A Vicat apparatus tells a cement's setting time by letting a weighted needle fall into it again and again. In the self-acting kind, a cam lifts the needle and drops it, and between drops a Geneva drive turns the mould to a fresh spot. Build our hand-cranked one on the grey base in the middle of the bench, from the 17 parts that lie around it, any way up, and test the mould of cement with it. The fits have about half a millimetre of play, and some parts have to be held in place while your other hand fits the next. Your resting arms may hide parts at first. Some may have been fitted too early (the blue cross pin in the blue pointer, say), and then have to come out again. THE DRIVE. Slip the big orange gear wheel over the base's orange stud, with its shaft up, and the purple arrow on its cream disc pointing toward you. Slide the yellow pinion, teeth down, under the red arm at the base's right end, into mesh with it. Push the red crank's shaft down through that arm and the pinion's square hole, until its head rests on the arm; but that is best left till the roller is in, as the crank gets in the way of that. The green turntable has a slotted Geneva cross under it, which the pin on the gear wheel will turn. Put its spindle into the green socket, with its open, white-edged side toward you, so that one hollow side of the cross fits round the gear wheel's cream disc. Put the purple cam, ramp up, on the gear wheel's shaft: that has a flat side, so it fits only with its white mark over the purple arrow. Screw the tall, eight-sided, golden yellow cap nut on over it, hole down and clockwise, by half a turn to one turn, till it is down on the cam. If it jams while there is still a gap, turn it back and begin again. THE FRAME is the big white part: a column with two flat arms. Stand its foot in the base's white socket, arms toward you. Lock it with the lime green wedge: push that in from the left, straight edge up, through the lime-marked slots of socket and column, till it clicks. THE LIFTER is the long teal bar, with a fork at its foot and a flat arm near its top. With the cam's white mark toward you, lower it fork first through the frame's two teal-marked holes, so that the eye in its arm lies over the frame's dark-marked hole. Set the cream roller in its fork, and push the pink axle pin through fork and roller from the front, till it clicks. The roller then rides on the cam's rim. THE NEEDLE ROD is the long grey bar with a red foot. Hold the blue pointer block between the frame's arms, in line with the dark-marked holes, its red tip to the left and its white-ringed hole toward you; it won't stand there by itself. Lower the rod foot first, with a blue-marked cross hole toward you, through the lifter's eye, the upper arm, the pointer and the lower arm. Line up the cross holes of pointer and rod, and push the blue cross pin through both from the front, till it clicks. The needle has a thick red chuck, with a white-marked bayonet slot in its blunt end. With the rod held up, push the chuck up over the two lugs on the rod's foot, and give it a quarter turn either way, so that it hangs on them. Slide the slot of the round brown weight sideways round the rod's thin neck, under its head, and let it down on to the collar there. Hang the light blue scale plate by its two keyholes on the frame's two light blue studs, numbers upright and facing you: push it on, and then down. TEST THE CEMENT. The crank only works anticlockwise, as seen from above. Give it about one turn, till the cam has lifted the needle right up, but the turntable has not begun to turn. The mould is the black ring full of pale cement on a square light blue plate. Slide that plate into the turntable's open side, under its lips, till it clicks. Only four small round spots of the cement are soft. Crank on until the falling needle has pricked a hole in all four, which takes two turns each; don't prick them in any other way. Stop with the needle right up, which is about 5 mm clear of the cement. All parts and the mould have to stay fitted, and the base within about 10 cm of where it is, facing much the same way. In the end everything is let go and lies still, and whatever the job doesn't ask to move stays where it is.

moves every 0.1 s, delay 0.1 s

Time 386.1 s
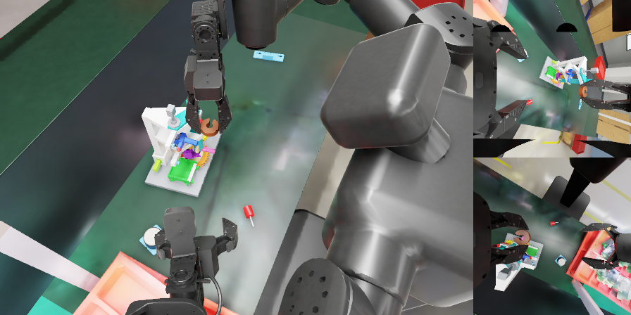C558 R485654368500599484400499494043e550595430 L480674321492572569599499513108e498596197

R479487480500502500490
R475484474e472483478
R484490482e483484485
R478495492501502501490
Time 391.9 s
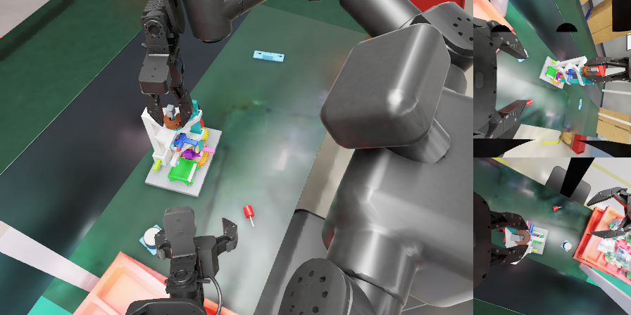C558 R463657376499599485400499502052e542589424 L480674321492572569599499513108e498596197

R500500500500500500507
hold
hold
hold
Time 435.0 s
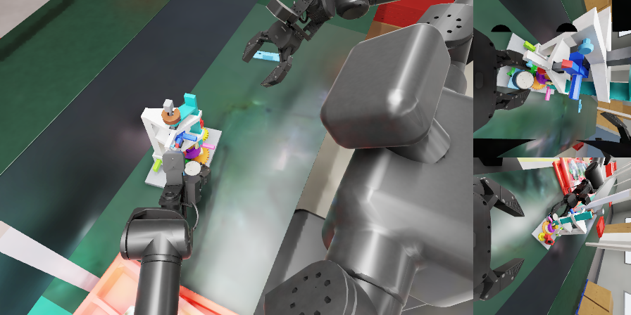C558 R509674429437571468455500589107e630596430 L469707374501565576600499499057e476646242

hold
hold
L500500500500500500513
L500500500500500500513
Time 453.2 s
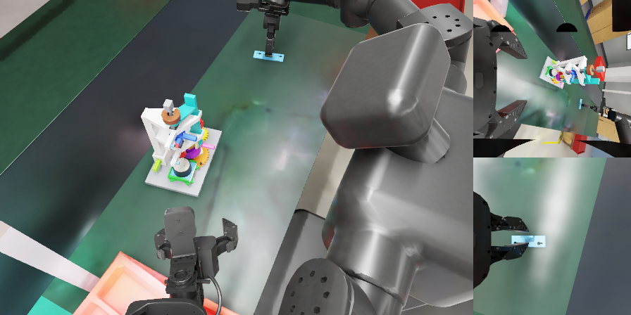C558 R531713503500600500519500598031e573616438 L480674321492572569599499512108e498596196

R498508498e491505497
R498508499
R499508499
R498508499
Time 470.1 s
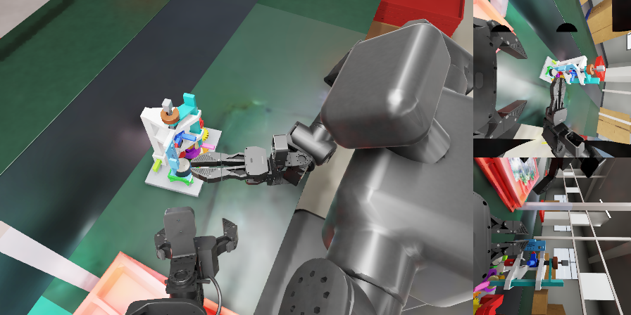C558 R474673355400496492492499600016e591652419 L480674321492572569599499512108e498596196

R505501503500495500500
R507500500500493500500
R508501503501492499500
R508501502501491499500
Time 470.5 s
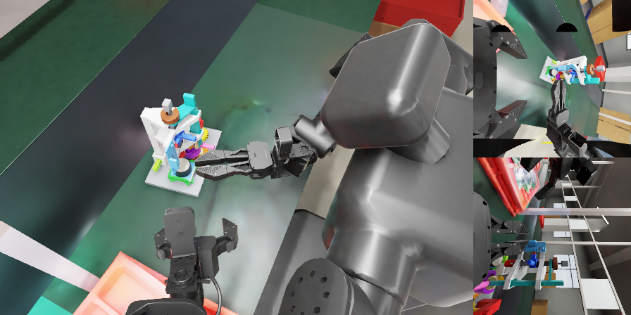C558 R477673355402496480480500598016e594649423 L480674321492572569599499512108e498596196

R505500502501495500500
R502501502
hold
hold
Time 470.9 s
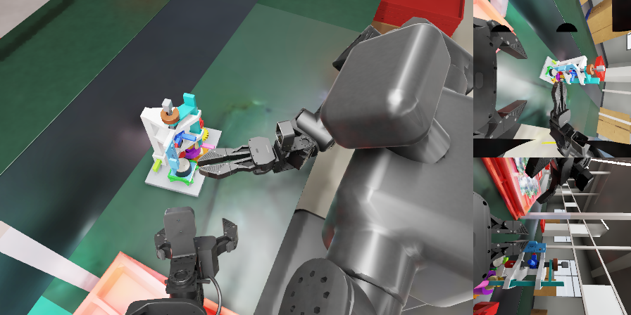C558 R478673355403496476476499597016e596644426 L480674321492572569599499512108e498596196

hold
R508502513504496494483
R515504525508492489483
R518503535510492487489
R518502533509492487500
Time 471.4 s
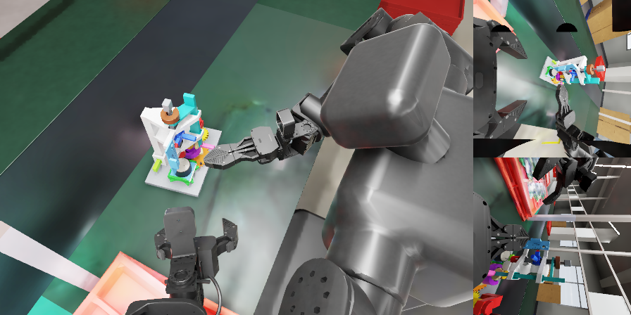C558 R483676363406512467467495594000e602633432 L480674321492572569599499512108e498596196

R517501533509492488500
R515501534510492488500
R509501535510492488500
R503499535510492488500
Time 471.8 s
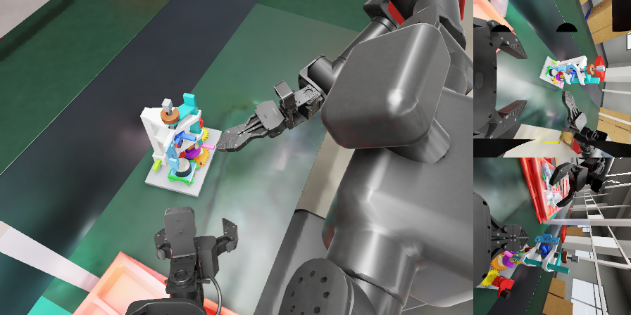C558 R490678373414532459455491589000e610616436 L480674321492572569599499512108e498596196

R496498535510492488500
R491497536510492488500
R486496537510492489500
R482495537510492489500
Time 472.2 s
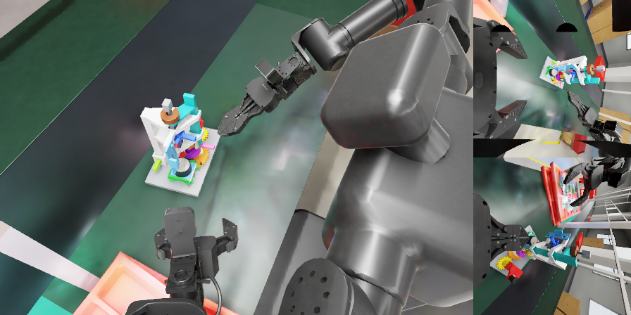C558 R489681389431556454440491579000e610608438 L480674321492572569599499512108e498596196

R480496535509492489500
R480495534509492489500
R480496535509491489500
R480496534509491489500
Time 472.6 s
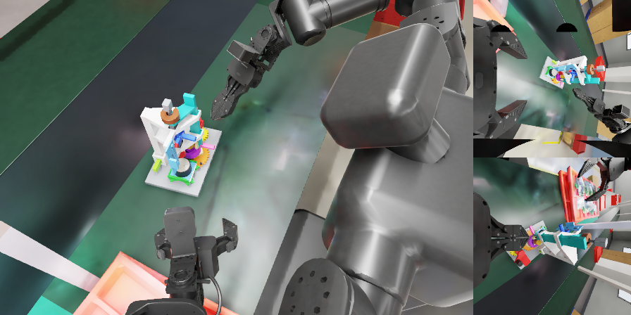C558 R484682402450574454428494569000e600610439 L480674321492572569599499512108e498596196

R480497534509492489500
R481497532509492489500
R486498519505496494500
R489503512503497496500
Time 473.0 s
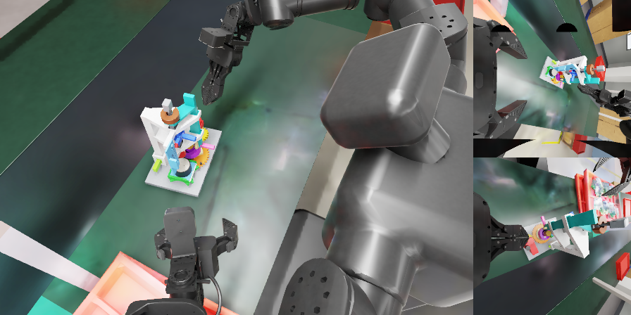C558 R479682414465584459421498561000e587613440 L480674321492572569599499512108e498596196

R494510514504496494500
R494506509503497496500
R496508503e493508498
R498513501e497510498
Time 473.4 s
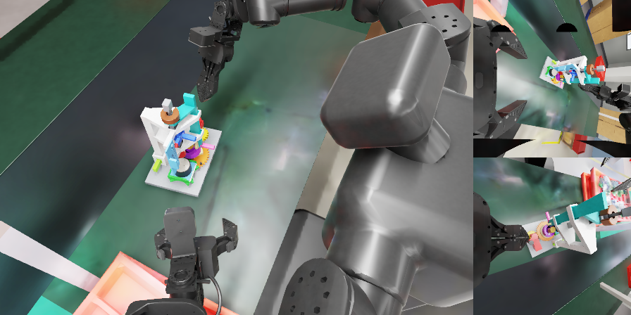C558 R476685419472588462418499558000e581614439 L480674321492572569599499512108e498596196

R500515498
R500508499
R500506499
R499508499
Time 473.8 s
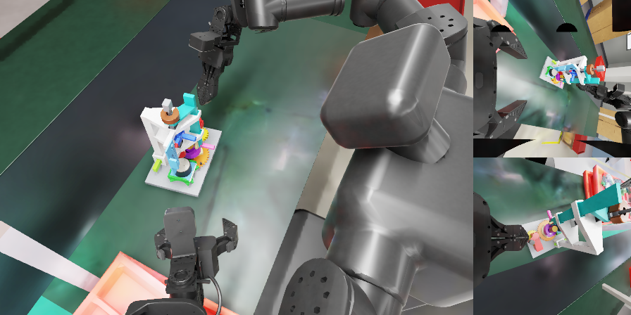C558 R476688419472588461418500558000e580616439 L480674321492572569599499512108e498596196

R500509499
R500509499
R500509499
R500509499
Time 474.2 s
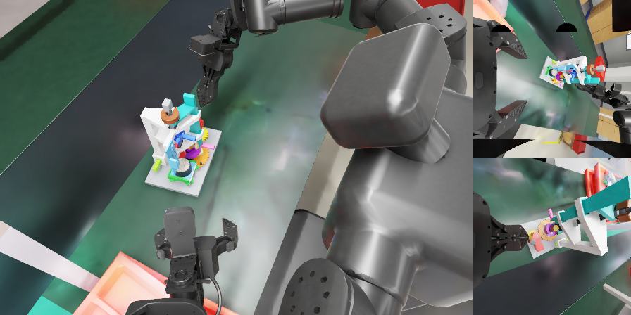C558 R476692419472588461418500558000e580617439 L480674321492572569599499512108e498596196

R501506499
R500503499
hold
hold
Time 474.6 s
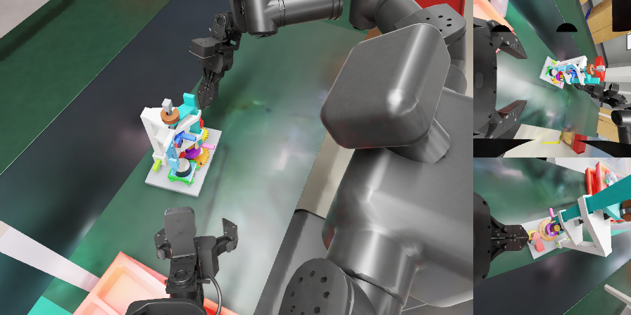C558 R476693419472588461418500558000e579618438 L480674321492572569599499512108e498596196

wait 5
R491500499
R484499499
R486498498
R487498498
R488498497
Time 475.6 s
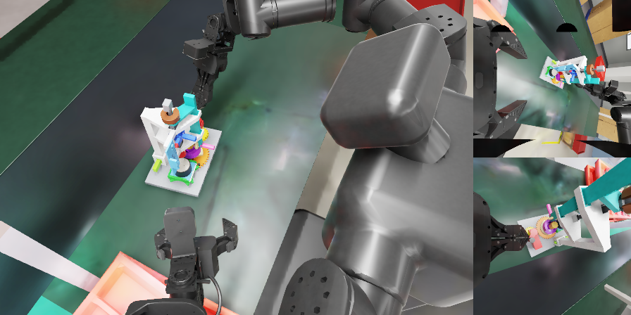C558 R471694418473588461418500558000e575619437 L480674321492572569599499512108e498596196

R489498496
R493498497
R494498496
R494498495
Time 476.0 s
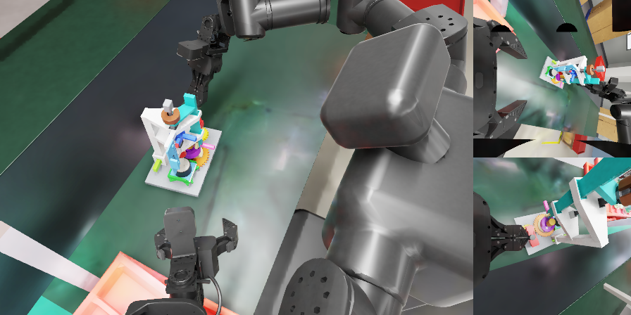C558 R468694417473588461419500558000e572620436 L480674321492572569599499512108e498596196

R493498494
R494498494
R495498495
R497498496
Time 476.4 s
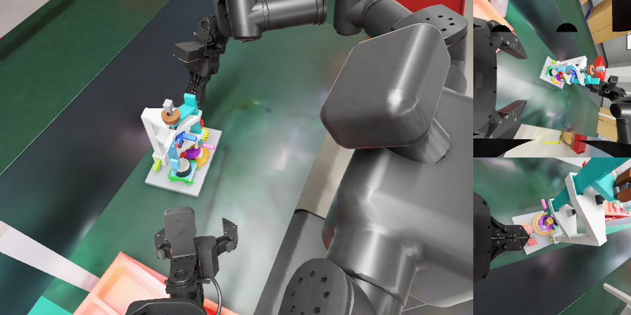C558 R466693416473588461419500558000e570620436 L480674321492572569599499512108e498596196

R498498498
R499498498
R499498498
R499498498
R499499499
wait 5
R496500493
